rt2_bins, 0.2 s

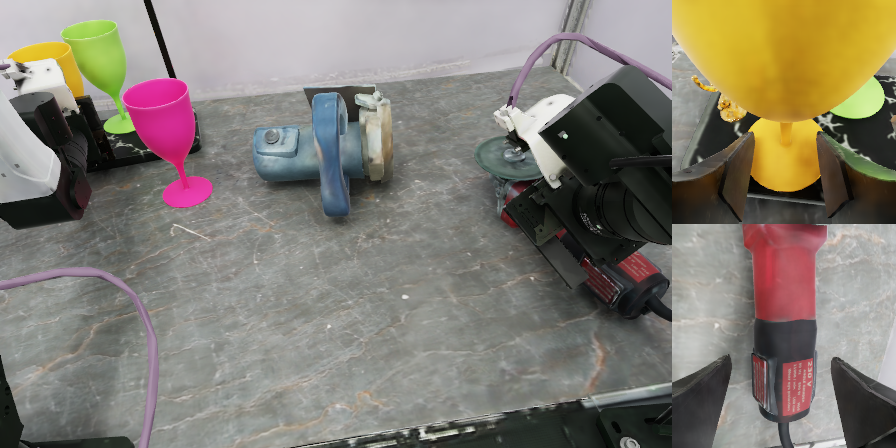R 197 -257 88, 73 -13 -67, 30 -82 49, 80. L 516 419 51, 94 33 -8, 33 -95 0, 52. Camera -144 24 441, 73 -2 -68, -6 -100 -4

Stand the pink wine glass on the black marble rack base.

0 128 128 128 128 128 128 21 111 124 137 128 128 127 93
